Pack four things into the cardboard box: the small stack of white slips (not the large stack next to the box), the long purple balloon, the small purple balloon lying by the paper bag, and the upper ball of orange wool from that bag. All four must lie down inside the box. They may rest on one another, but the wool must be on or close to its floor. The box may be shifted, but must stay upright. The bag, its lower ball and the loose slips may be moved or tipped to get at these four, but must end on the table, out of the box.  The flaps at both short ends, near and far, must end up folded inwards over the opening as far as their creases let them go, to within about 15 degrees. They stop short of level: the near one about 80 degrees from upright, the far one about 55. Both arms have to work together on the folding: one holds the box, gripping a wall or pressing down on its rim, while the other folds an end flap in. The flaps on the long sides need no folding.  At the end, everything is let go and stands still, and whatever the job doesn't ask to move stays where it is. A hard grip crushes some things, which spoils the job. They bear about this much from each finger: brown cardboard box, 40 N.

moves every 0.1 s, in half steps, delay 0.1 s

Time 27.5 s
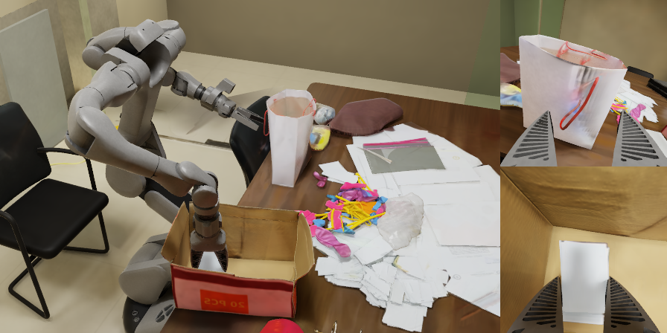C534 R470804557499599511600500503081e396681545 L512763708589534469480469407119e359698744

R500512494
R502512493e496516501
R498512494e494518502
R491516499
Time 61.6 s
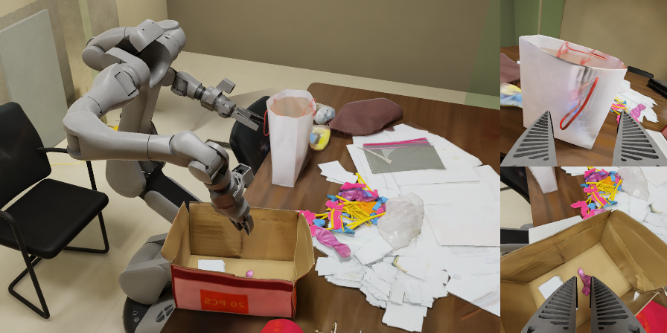C534 R498758552525591534580501440024e398686545 L512763708589534469480469407119e359698744

R502500499500500500495
R502502499500500500495
R501502502500500500495
R501500502500500500495
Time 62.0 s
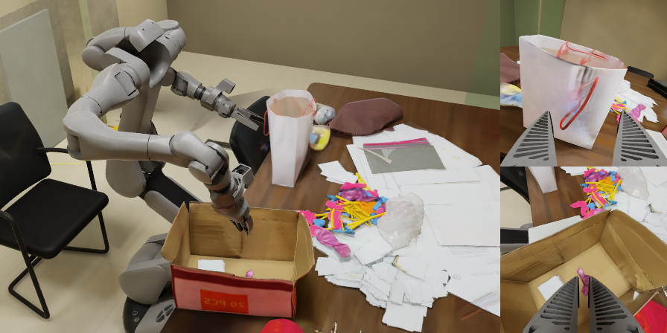C534 R498758552525591534580501440016e398686545 L512763708589534469480469407119e359698744

R501500502500500500495
hold
hold
hold
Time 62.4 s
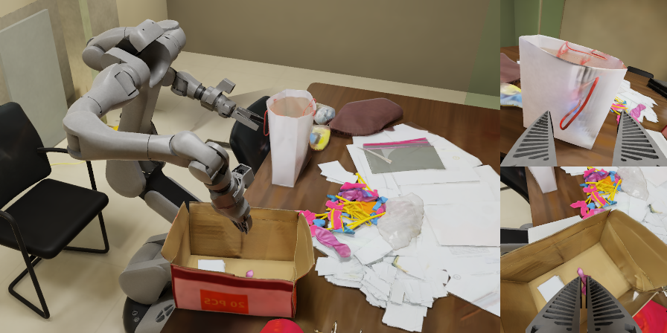C534 R499758552525591534580500440008e398686545 L512763708589534469480469407119e359698744

hold
R497512497498502501510
R495522493498504501510
R491530488497506503506
R489532487495506504500
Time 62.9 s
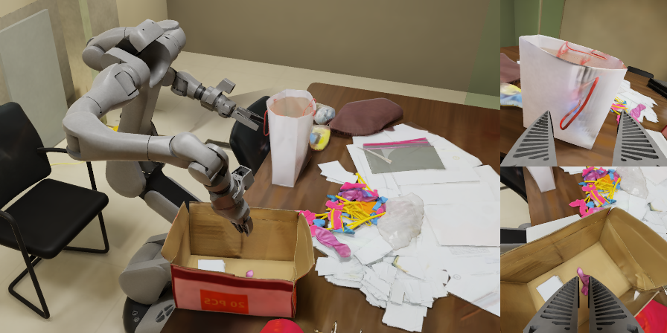C534 R498760551525591533579500439017e398686545 L512763708589534469480469407119e359698744

R490528489497506503500
R497518486496506501515
R497520486496506501515
R493526488496506501509
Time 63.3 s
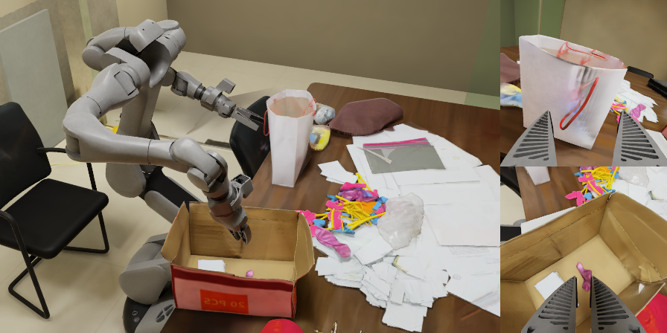C534 R497766550524592530576501435028e397687545 L512763708589534469480469407119e359698744

R493526488496506501500
R502516487496506501500
R498522488496506501500
R492526490497506503500
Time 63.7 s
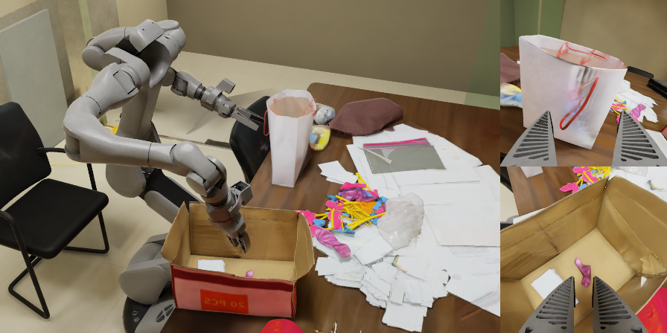C534 R496771547524593526574500432032e396687545 L512763708589534469480469407119e359698744

R490528491497506503515
R490530491497506503515
R490532491497506503508e500488500
R489532493498506505500e502486499
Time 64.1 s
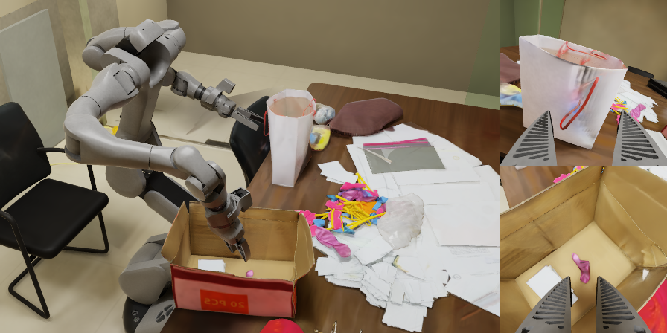C534 R493778546522595524571501429046e396687545 L512763708589534469480469407119e359698744

R511504483495506498500
R503516486496506499500
R493526492497506503500
R492530496499504504508
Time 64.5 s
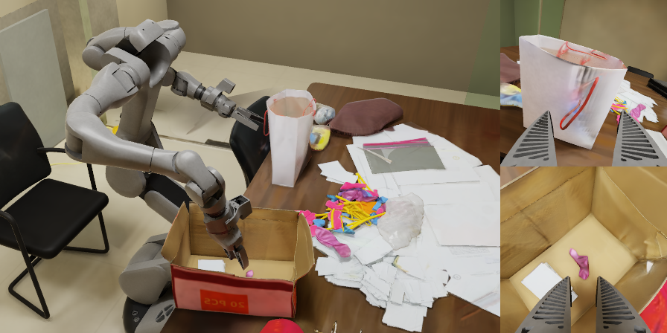C534 R494782543523595520568499426046e396686545 L512763708589534469480469407119e359698744

R496532499499504503508
R497532499e509482497
R496530501499502503500e512478498
R517506489
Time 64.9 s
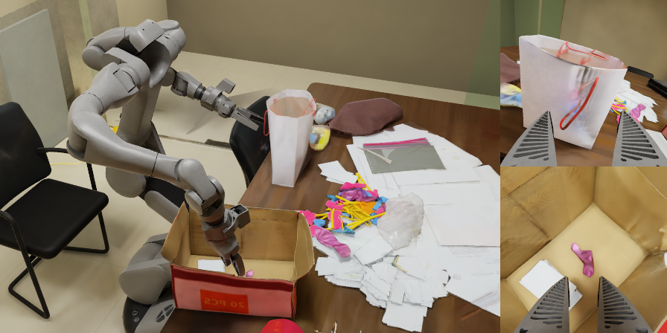C534 R491790544520596519565501424054e397685545 L512763708589534469480469407119e359698744

R511512494497502499500
R502520499
R502518499
R502514499e512484498
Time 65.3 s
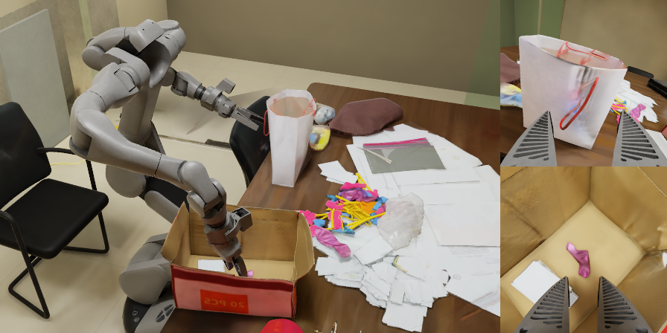C534 R493793543521596517564500424054e399684544 L512763708589534469480469407119e359698744

R504510501e512480498
R513500495
R512504498
R503510501
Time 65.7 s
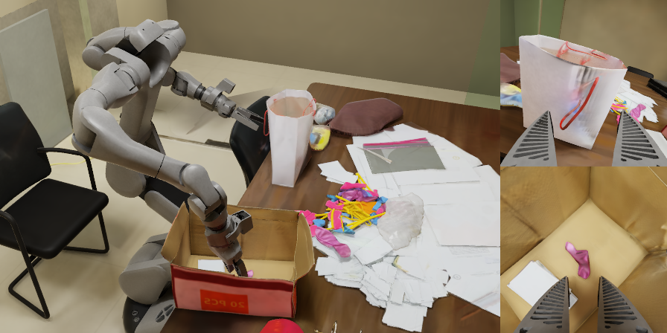C534 R493795543521596517564500424054e401681544 L512763708589534469480469407119e359698744

R505510502
R507508502
R505508502
R505508502
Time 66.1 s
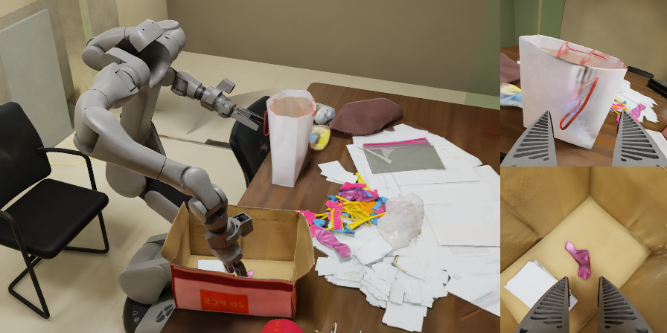C534 R493797543521596517564500424054e402682544 L512763708589534469480469407119e359698744

R507508502
R507508502e512492498
R507506502e512492498
R506506500
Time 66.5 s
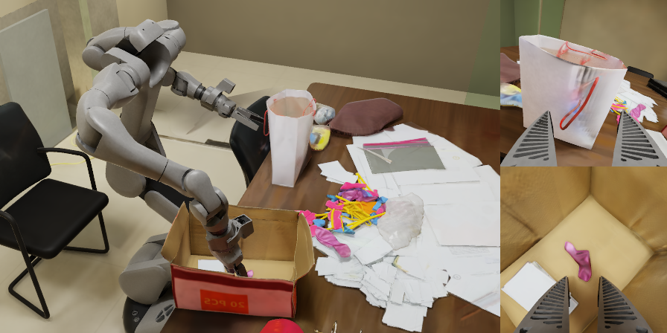C534 R493799544521596517564500423054e403681544 L512763708589534469480469407119e359698744

R507506502
R505504502
R506500500
R506498500
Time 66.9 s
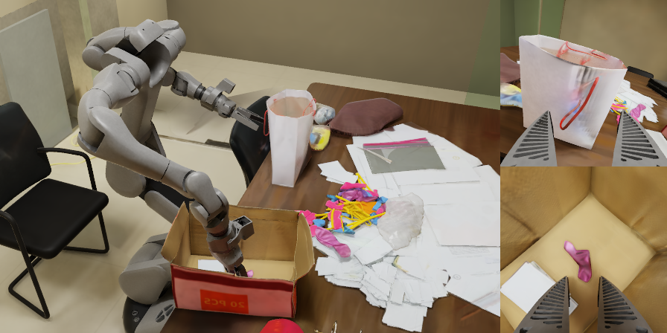C534 R494801544520596517564500424054e404681544 L512763708589534469480469407119e359698744

R504498501
R504496501
R506496500
R504498501
hold
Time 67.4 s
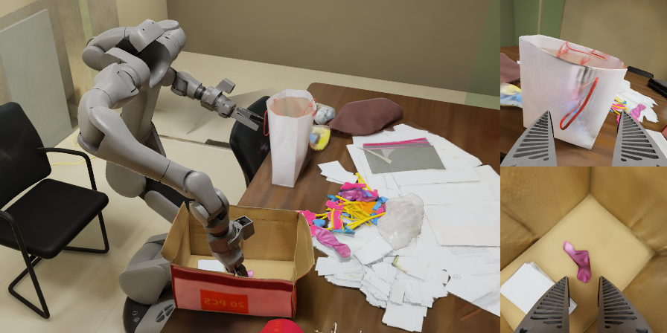C534 R494801544521596517565500424054e404681544 L512763708589534469480469407119e359698744

hold
hold
R501512504
R504524505
R504530505
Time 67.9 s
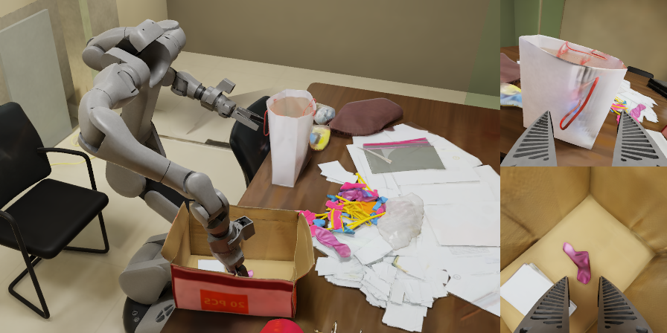C534 R495802544521596517564500424054e405681544 L512763708589534469480469407119e359698744

R504532505
R501524504
R501524504
R505526502
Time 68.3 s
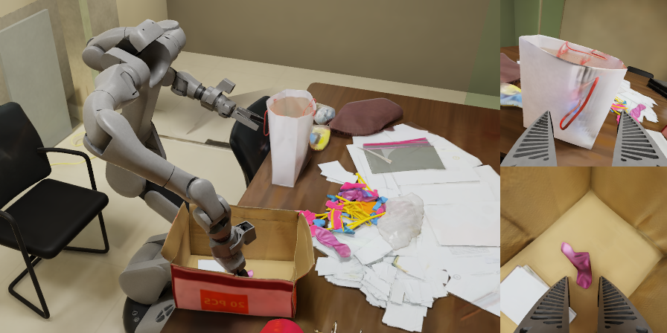C534 R496807545521596517564500424054e407683544 L512763708589534469480469407119e359698744

R503526503
R501522504
R503516503
R502510499498502501460
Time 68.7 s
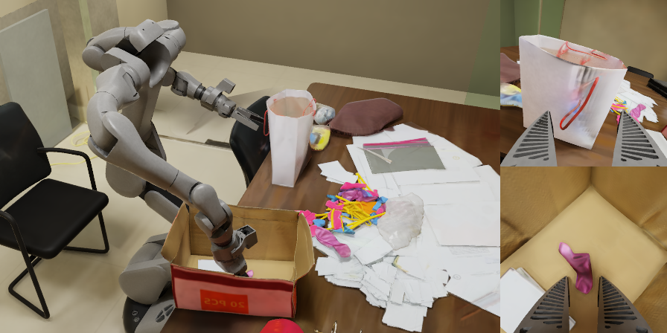C534 R496811546521596517564500424054e410684544 L512763708589534469480469407119e359698744

R500504500498502501460
R499502496498500501474
R497502499500500500477
R497502499500500500477
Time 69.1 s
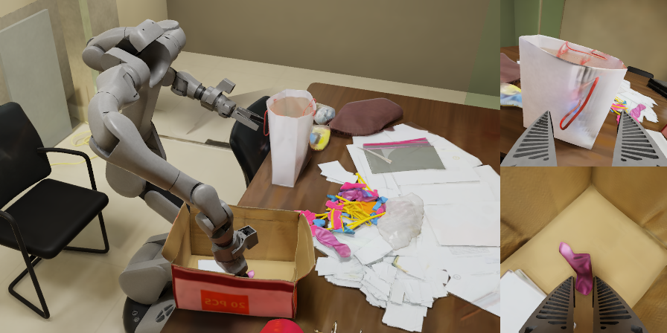C534 R497812546521596517564499423033e410684544 L512763708589534469480469407119e359698744

R497502499498500501477
R497490499
R497478499
R497470497
R498468494
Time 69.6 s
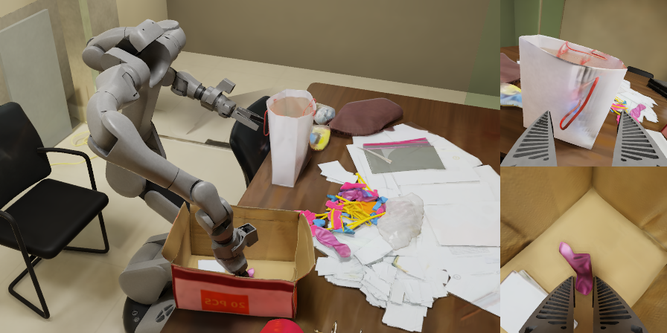C534 R497809547521596517564500423033e409683544 L512763708589534469480469407119e359698744

R496470499
R491470503
R489470506
R491470505
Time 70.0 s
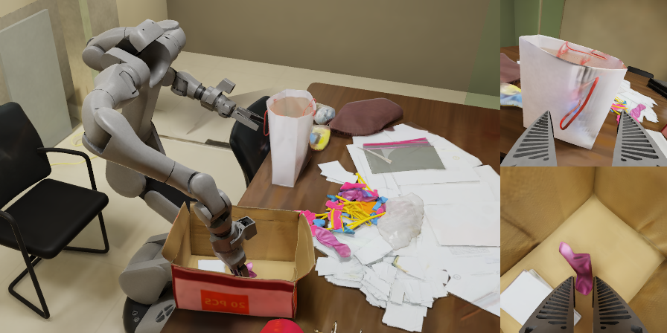C534 R495804548521596517564500423033e406682544 L512763708589534469480469407119e359698744

R496482499
R499492496
R496500495
R496500495
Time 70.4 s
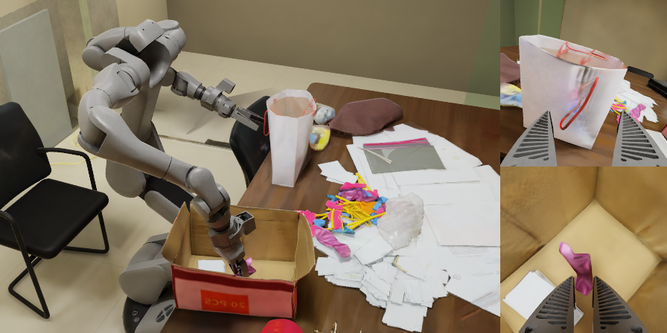C534 R495801549522596517564499423033e404681544 L512763708589534469480469407119e359698744

R496502495
R496502495
R497500497
hold
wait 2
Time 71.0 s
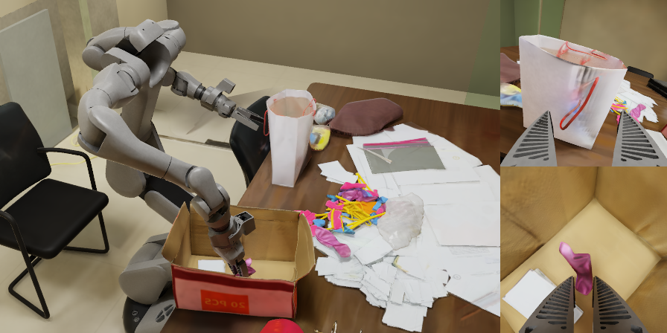C534 R495801548521596516564499423033e404681544 L512763708589534469480469407119e359698744

hold
R495508504503498501508
R493514509
R491518510
R491518512
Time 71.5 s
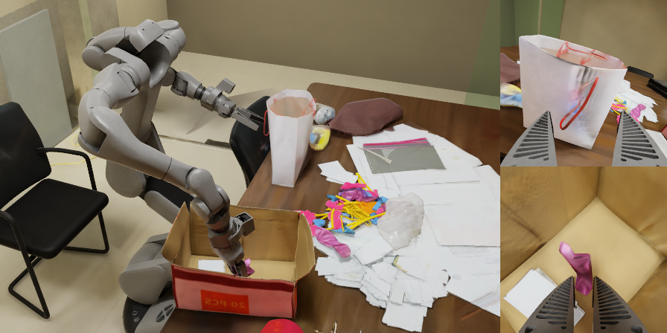C534 R494802549521596517564500423033e404681544 L512763708589534469480469407119e359698744

R493514511
R495514508
R496516506
R496516506
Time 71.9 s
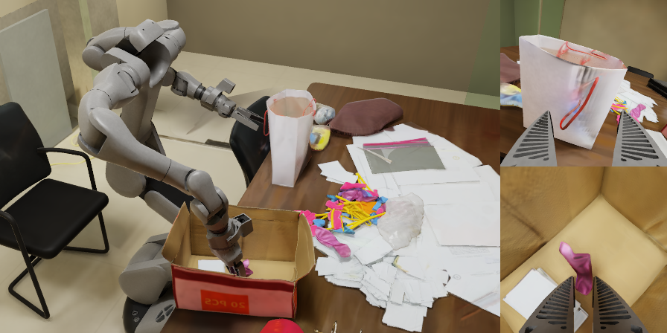C534 R493804550520596517565500424033e404682544 L512763708589534469480469407119e359698744

R498514507
R500512506
R500510506
R502508506
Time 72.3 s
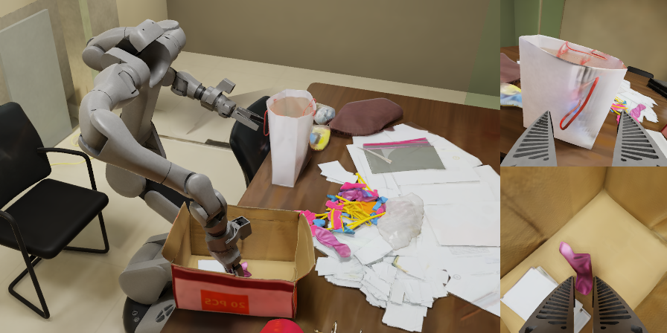C534 R492807551520596517565500424033e404683544 L512763708589534469480469407119e359698744

R504508505
R506508504
R506508504
R506510504
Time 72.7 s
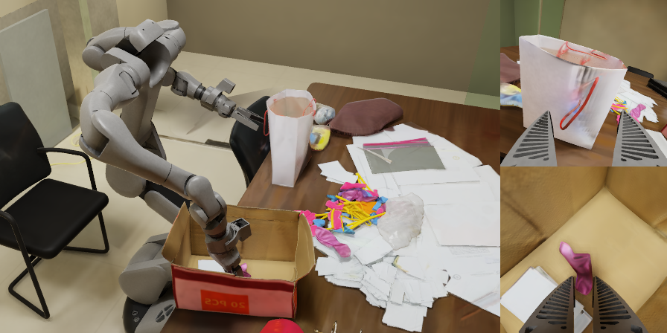C534 R491809551520596517565500424033e405683544 L512763708589534469480469407119e359698744

R506510504
R505508502
R505506502
R508502504
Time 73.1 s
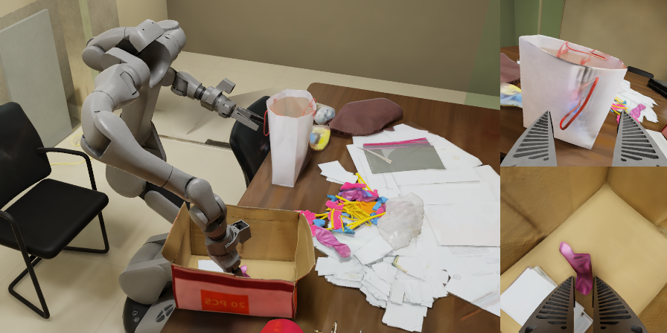C534 R491811551520597517565500424033e405684544 L512763708589534469480469407119e359698744

R508500504
R508498504
R505498502
R505498502
R505498502
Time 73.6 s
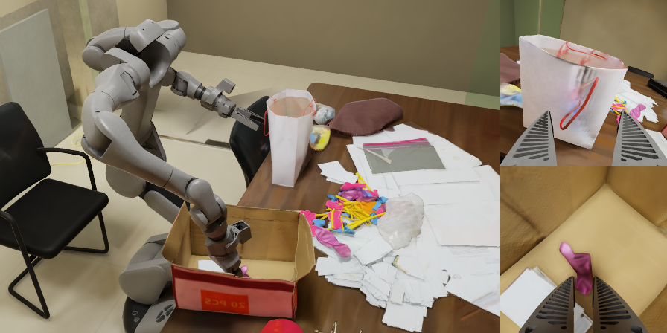C534 R491811551520596517565500424033e406684544 L512763708589534469480469407119e359698744

R503498501
R500500500
hold
R500500500500500500522
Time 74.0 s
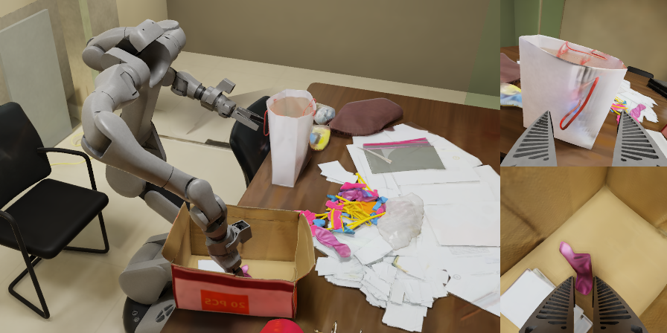C534 R492811552520596518564500424033e406684544 L512763708589534469480469407119e359698744

R500498500500500500522
R500498500500500500513
hold
R500486500
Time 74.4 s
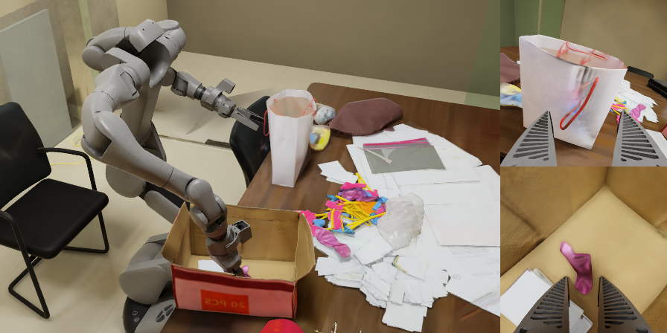C534 R492811552521596518564500424054e405684544 L512763708589534469480469407119e359698744

R500476500
R497470499
R499470496
R501468496
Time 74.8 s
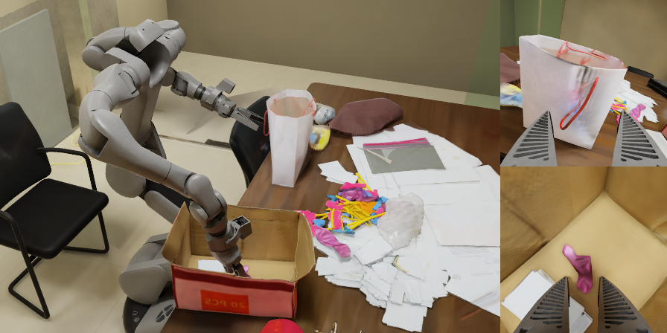C534 R492806552521596518564501423054e404683544 L512763708589534469480469407119e359698744

R499474496
R499474496
R499472496
R499470496
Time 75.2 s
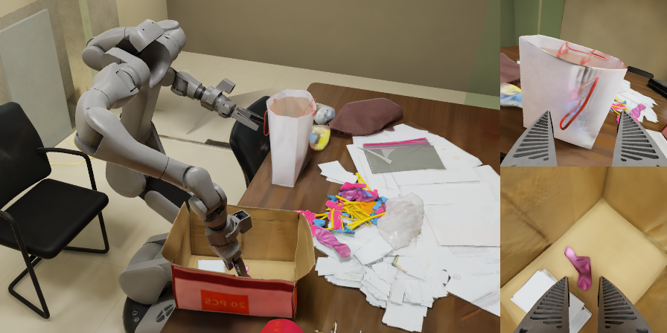C534 R492801552521596518564501423054e402681544 L512763708589534469480469407119e359698744

R499470496
R499470498
R499468496
R499468496
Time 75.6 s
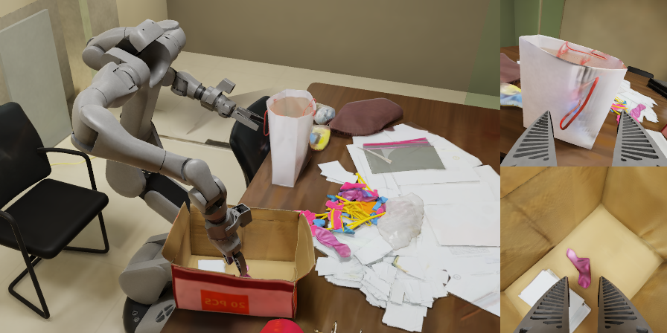C534 R492795552521596518564501423054e400680544 L512763708589534469480469407119e359698744

R501470496
R501472496
R499472496
R499470496
